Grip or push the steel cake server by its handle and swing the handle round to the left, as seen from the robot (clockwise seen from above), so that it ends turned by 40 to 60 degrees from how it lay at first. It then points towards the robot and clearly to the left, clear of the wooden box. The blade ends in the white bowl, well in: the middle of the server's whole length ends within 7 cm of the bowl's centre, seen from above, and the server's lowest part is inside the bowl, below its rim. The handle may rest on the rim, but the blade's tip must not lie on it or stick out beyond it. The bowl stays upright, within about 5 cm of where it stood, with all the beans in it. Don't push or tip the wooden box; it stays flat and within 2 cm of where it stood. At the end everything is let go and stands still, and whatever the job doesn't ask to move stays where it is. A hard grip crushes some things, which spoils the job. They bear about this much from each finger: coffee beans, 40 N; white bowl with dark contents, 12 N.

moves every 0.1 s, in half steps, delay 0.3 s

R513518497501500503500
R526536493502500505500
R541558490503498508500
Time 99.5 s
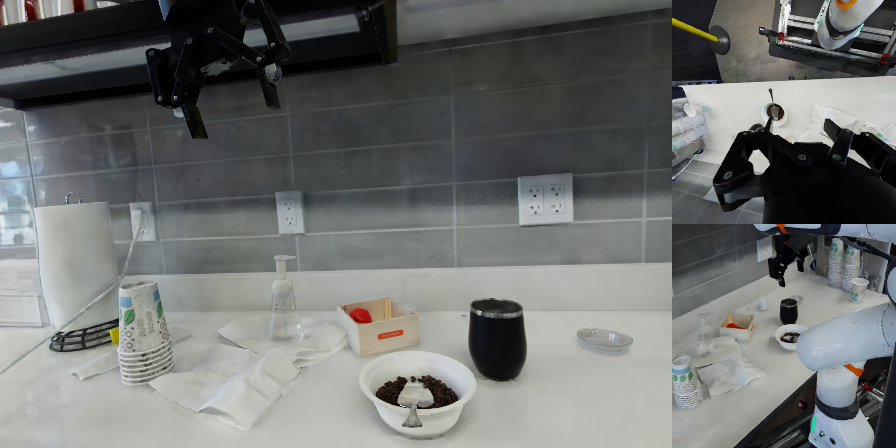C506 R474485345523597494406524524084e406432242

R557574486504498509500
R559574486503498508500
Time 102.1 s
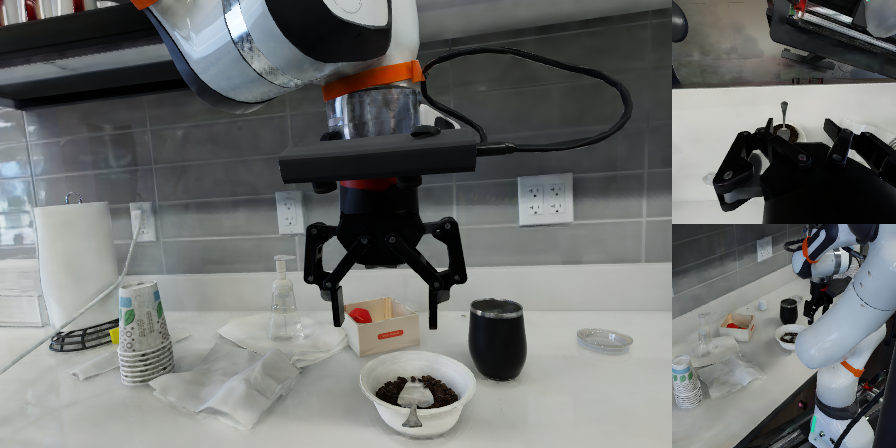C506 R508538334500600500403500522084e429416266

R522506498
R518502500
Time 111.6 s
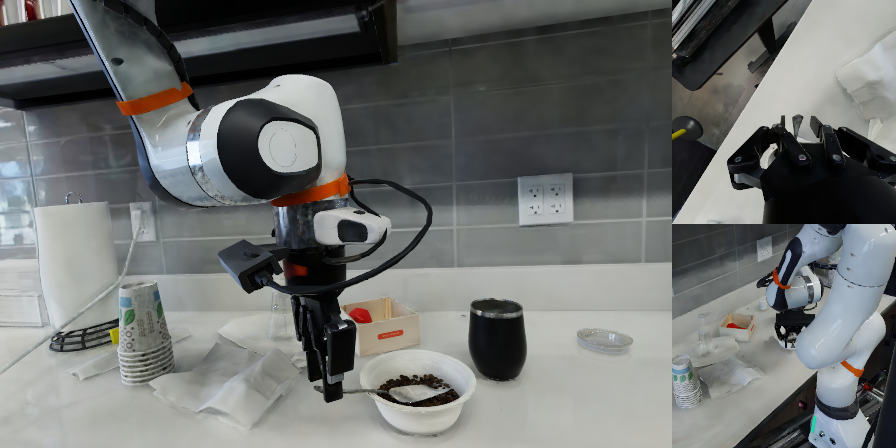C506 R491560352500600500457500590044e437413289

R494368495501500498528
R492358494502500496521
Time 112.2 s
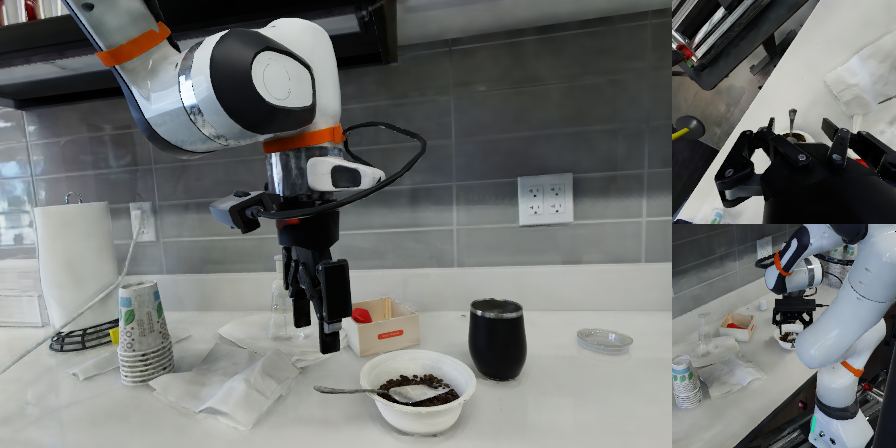C506 R489544351498600499456500590081e427415274

R505500496
R505506496
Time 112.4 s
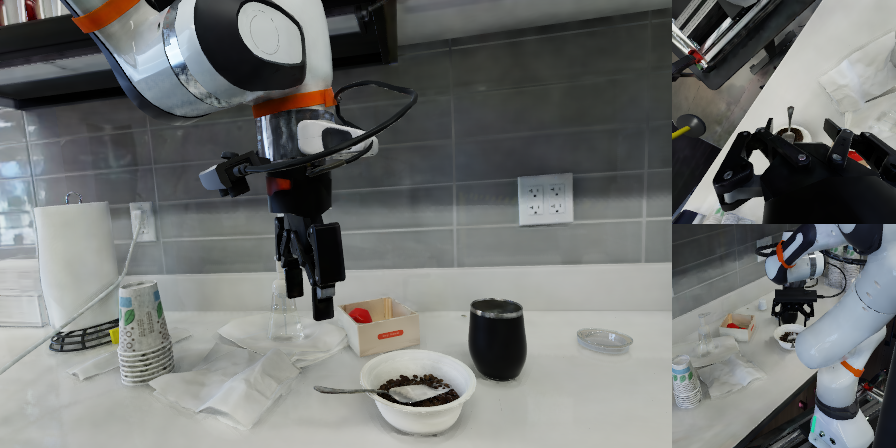C506 R488536351499600501456499590084e423416267

R506506497
R505504498
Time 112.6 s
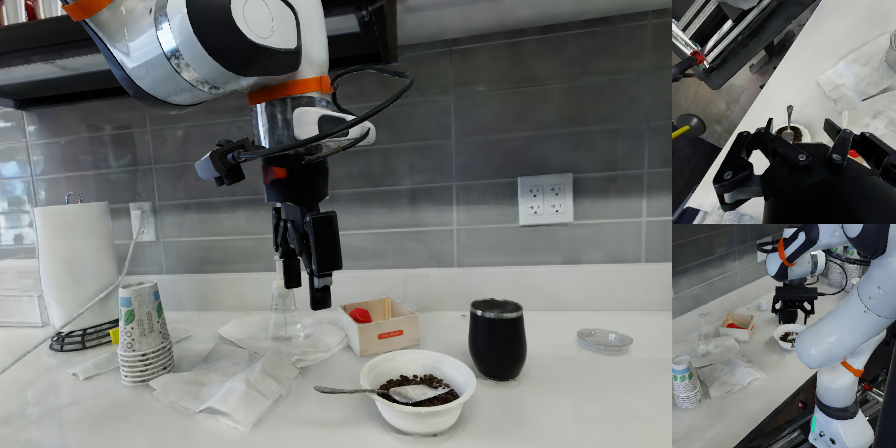C506 R487534351499600501457498590084e421417265

R504504500
R504502502
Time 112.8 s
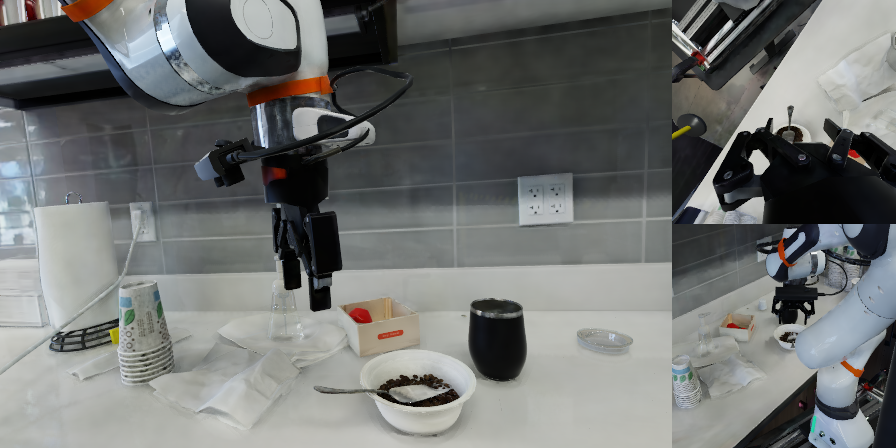C506 R487534351499600501457499590084e421417265

R504502502
R504502502
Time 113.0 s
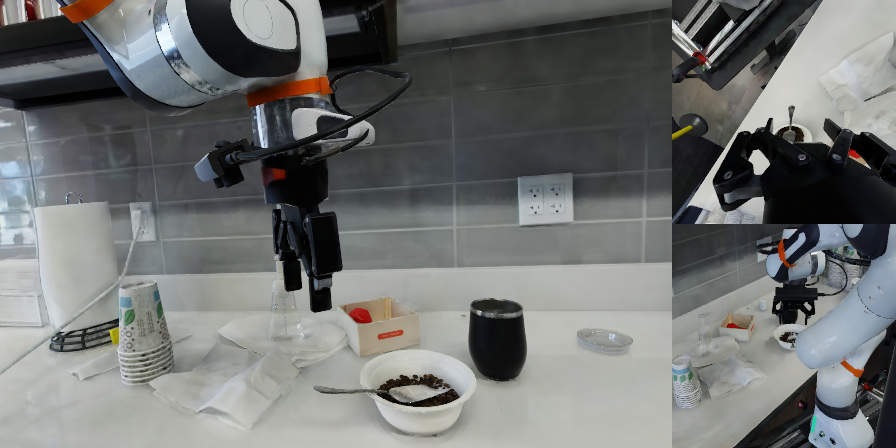C506 R488534350500600500457500590084e421417265

R504500502
R503500504
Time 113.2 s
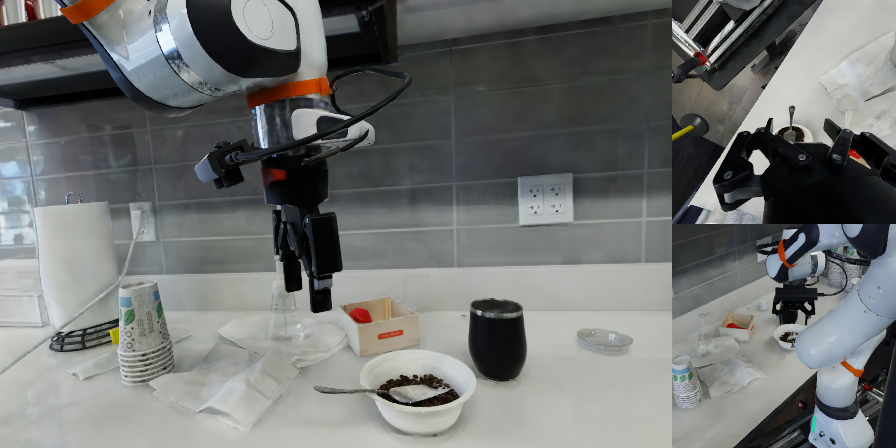C506 R488535350500600500457500590084e421417265

R504498505
R504498505
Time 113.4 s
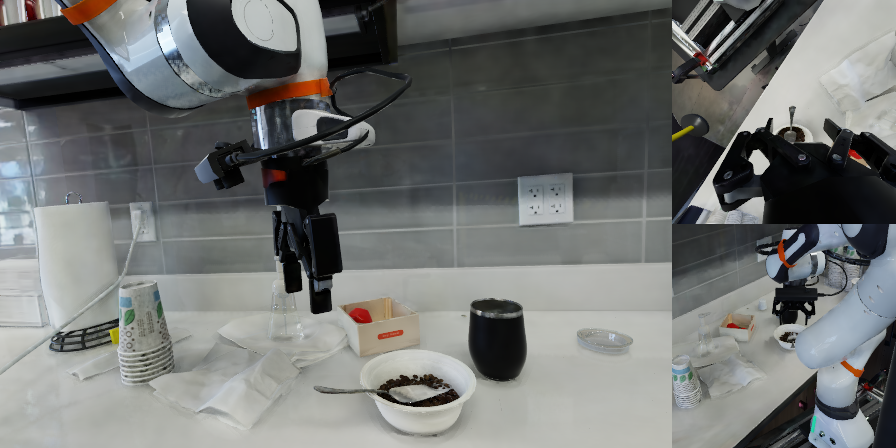C506 R488535350500600500457500590084e421417265

R504498505
R503498504
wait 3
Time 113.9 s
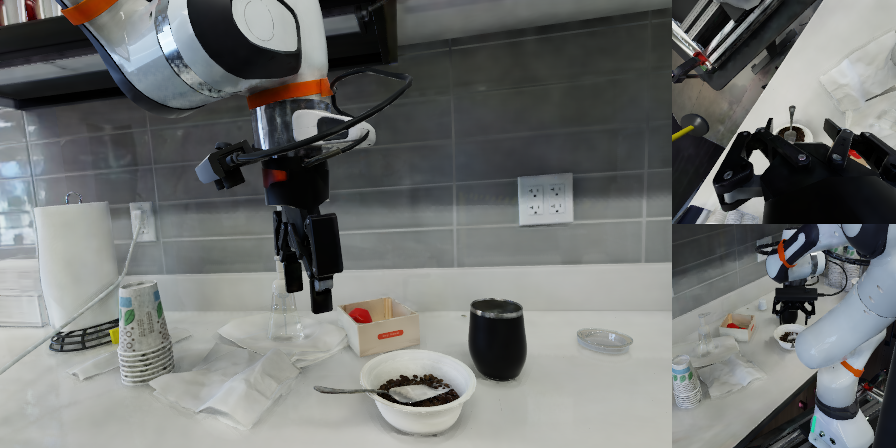C506 R488535350500600500457500590084e421417266

hold
hold
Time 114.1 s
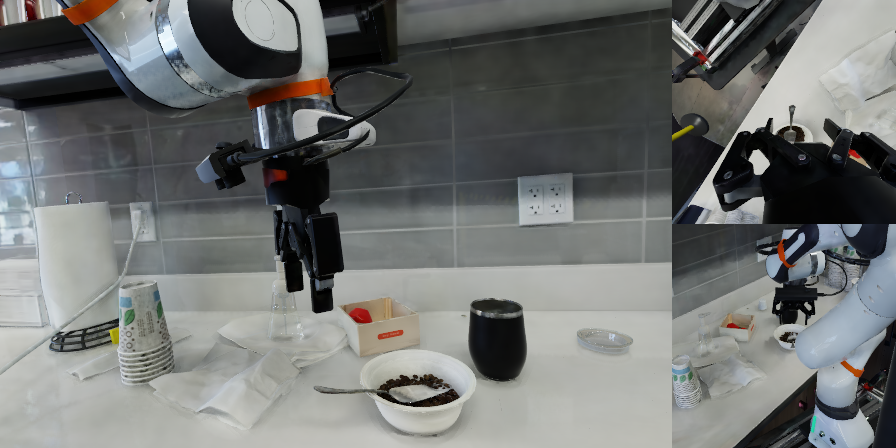C506 R488535350500600500457500590084e421417266

hold
hold
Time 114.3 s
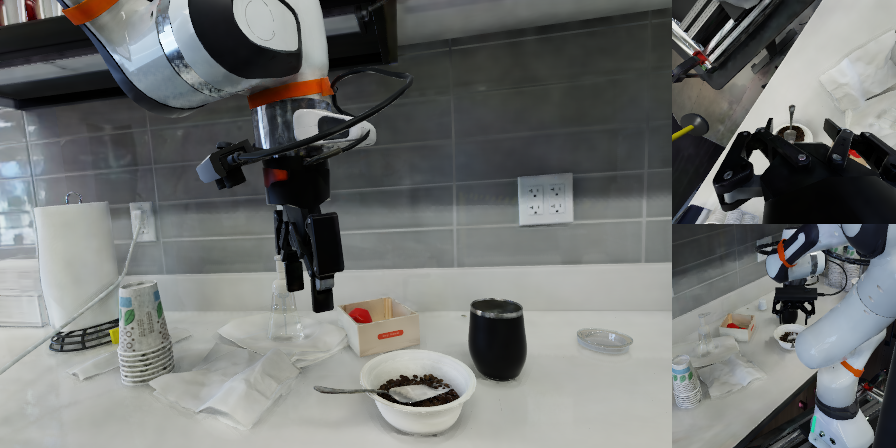C506 R488535350500600500457500590084e421417266

hold
hold
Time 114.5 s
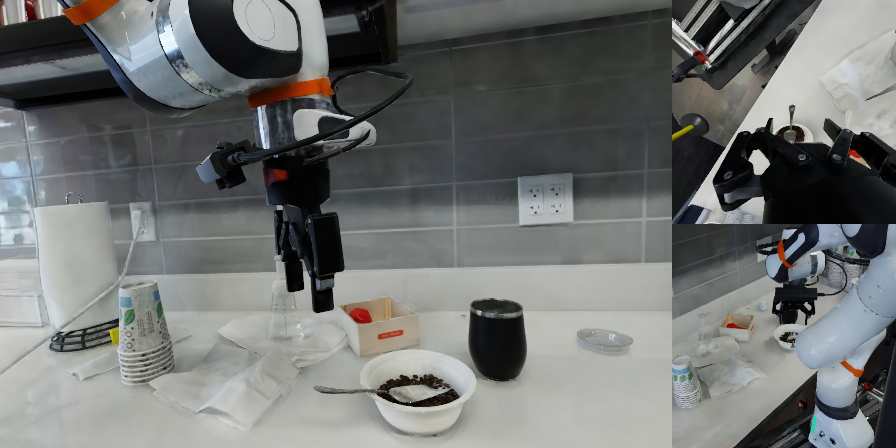C506 R488535350500600500457500590084e421417266

hold
hold
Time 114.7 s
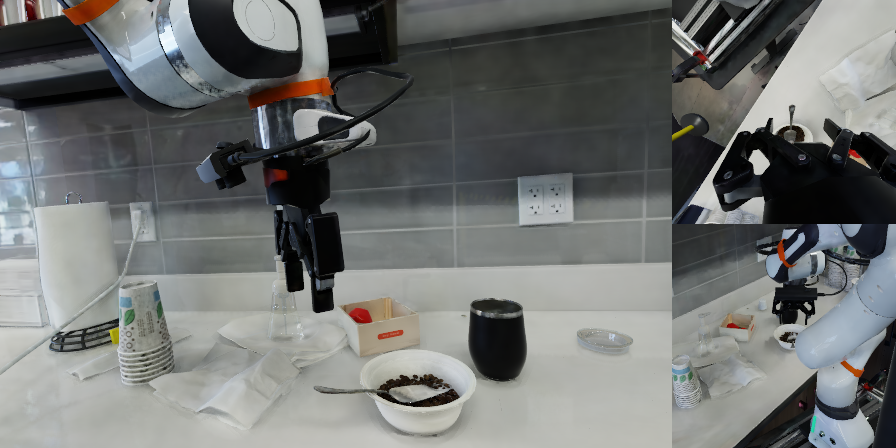C506 R488535350500600500457500590084e421417266

hold
hold
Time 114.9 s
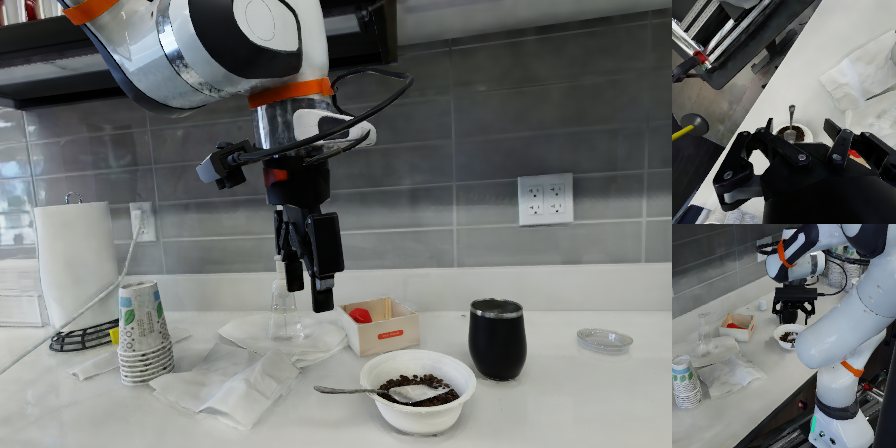C506 R488535350500600500457500590084e421417266

hold
hold
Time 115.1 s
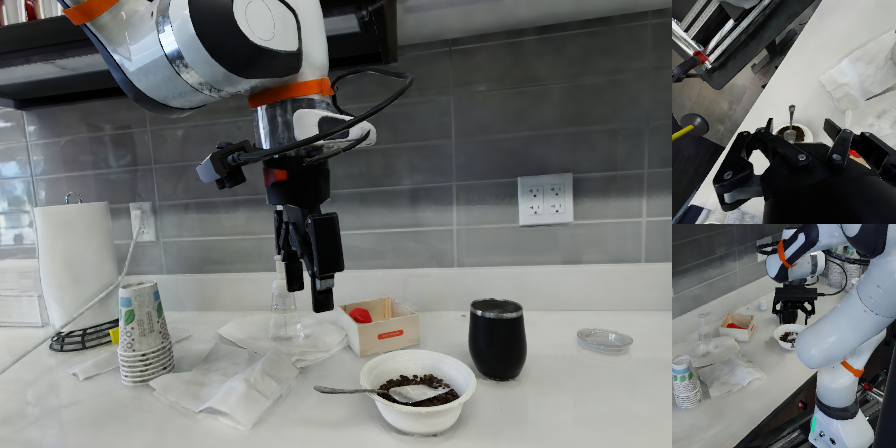C506 R488535350500600500457500590084e421417266

done
